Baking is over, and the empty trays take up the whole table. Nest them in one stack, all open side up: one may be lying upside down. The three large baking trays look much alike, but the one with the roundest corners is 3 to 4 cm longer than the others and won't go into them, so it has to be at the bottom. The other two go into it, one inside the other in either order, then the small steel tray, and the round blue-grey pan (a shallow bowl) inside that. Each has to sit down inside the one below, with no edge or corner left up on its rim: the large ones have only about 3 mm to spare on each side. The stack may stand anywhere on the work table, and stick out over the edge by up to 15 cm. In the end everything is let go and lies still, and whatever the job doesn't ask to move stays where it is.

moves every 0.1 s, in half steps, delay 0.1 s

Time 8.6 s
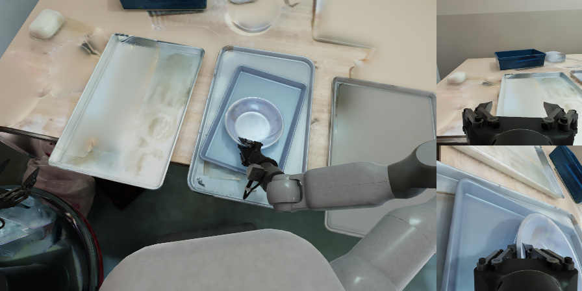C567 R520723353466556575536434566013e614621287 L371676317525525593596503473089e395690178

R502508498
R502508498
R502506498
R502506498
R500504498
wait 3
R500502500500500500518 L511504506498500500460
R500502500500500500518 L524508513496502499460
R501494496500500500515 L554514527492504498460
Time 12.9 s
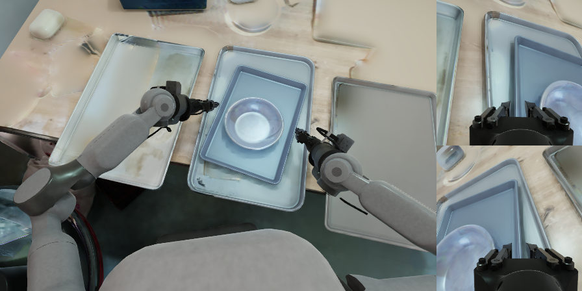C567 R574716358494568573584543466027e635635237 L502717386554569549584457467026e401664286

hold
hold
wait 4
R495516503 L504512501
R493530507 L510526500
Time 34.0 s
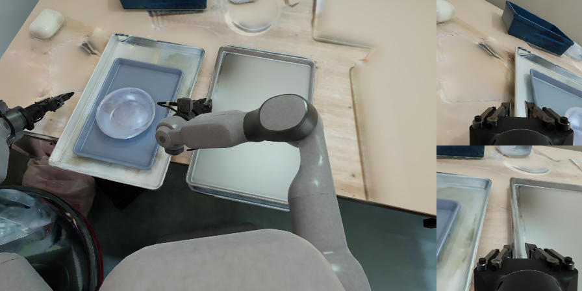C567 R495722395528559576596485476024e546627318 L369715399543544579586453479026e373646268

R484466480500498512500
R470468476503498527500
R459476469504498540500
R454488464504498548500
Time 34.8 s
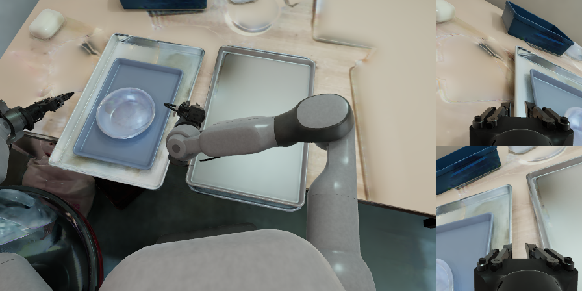C567 R479713386493558581589540479025e564631316 L369715399543544579586453479026e373646268

R485514474498500522500
R491508486498500512500
R493504493e509516496
R495502495e507512497
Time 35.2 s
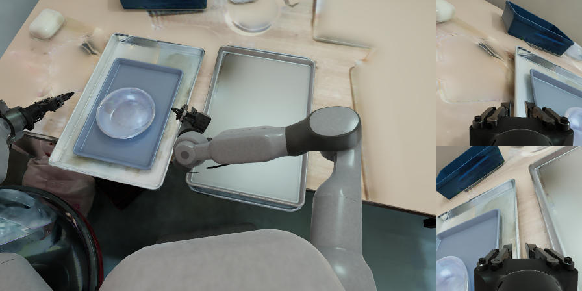C567 R477714384488558581585548478025e570639315 L369715399543544579586453479026e373646268

R497502495
R497502495
R497502495
R497500495
hold
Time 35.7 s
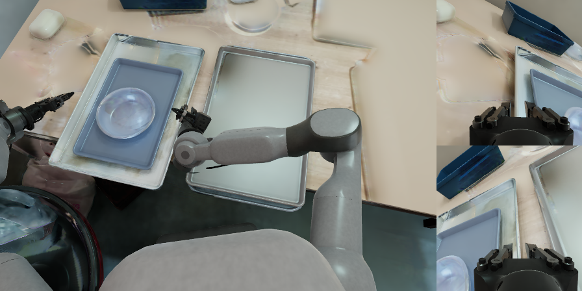C567 R477715383488558581585548478025e570640314 L369715399543544579586453479026e373646268

hold
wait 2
R493516505 L508516502
R485530511 L516532503
R480546516e481558494 L527548506
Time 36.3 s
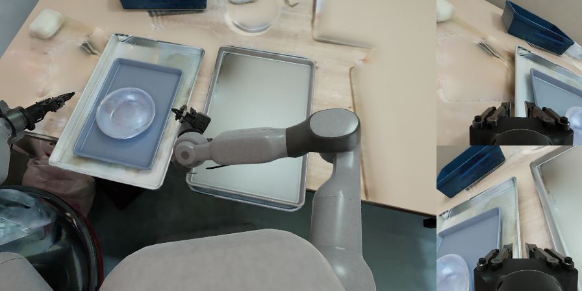C567 R476717384488558581585548478025e569644314 L370718399544544579586453479026e374648269

R476554518e480572490 L527552510
R484552509 L521542506
R489534506 L511528504
R493512507502500500475 L500510502500498500475
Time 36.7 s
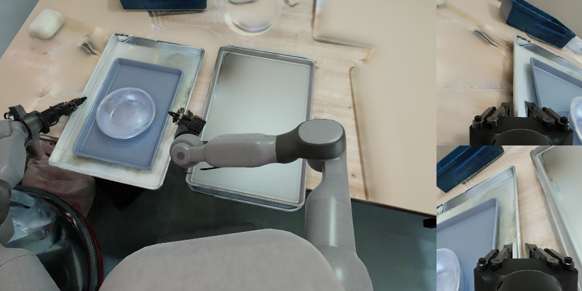C567 R472726386488558580585548478025e566652313 L375726400544544578585453479026e377652271

R497502505502500500475e501518494 L498502502500498500475
R500502502500500500485e503516495 L498500502502500500486
R500502502500500500490 L500500500502500500491
R500500502500500500490 L498500500500500500491
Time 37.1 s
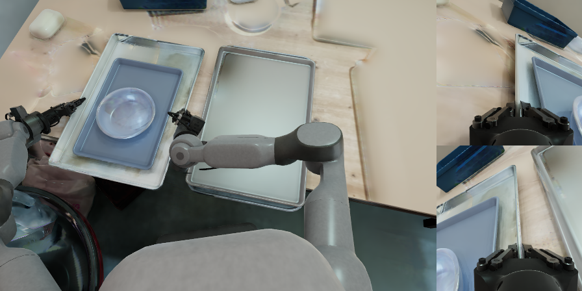C567 R472726387488558581585548479011e566654312 L375726401544544579586453479011e378653271

R500500502500500500490 L500498500500500500491
R498492502 L500490500
R496484501 L502484500
R498452502 L504450501
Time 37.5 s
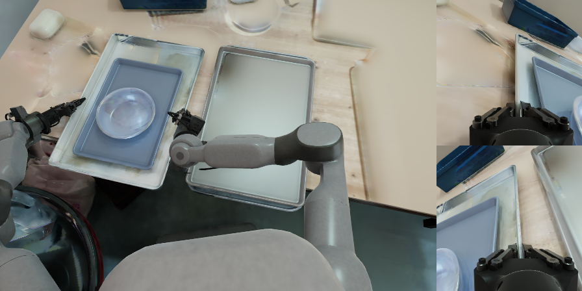C567 R472726387488558580585547479011e566654312 L375726400543545578586453479011e376650270

R496418501e515490499 L502418502
R493410507e515496497 L502410509
R494424511505500505490 L501422513506500499491e479478475
R497456505 L505456507e489494483
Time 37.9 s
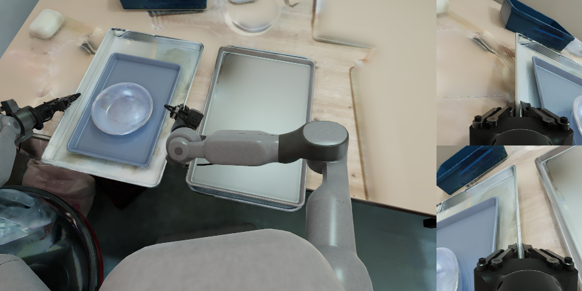C567 R472716386488560579586546478011e568653312 L375715399543546578586454480011e371645266

R496468509 L502470509505500497491
R494476507 L503480507
R494478507 L501482506
R494478507 L502482509
R494478507 L502482509
R494480507 L501482506
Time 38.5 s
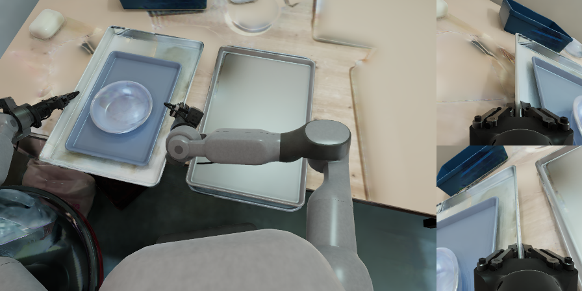C567 R472714386488559580586547478011e568652312 L375713400543545578586454480011e370645265

R497486505 L503488505
R498492502 L502494502
hold
hold
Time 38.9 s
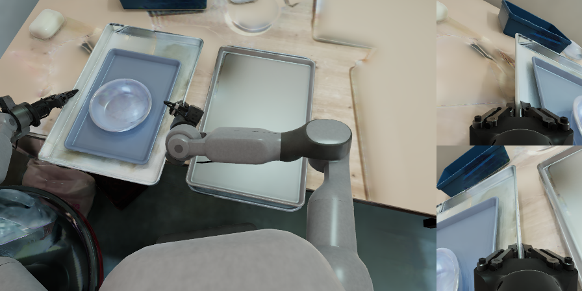C567 R472712387488558580585547478011e569651312 L375712400543545579586454479011e370644264

hold
R508496500 L513496499
R519496498 L521496498
R548496496 L550494494
R571496492 L573494491
R599498488e594508460 L603496486
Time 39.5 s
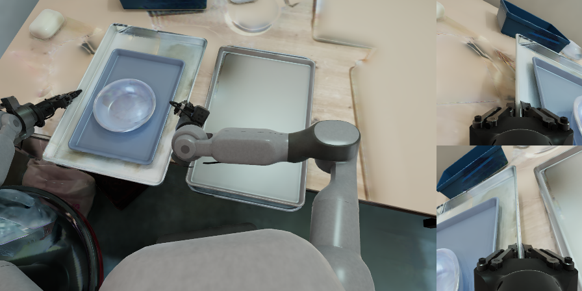C567 R480711386487558580585548479011e577651309 L382711399542545579586454480011e367643260

R615502487e609510447 L618496483
R622508482 L626498481500502500490e488516469
R622510480 L627498479e493524476
R624508481 L629498480
